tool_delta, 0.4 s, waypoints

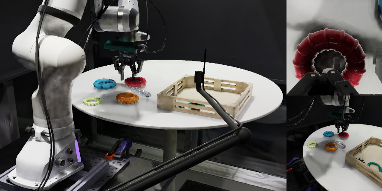R -67 479 1616, -2 100 0, -91 -1 42, 51. Camera 503, 0 32 95, 100 0 0

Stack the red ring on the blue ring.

R499498508501499503501
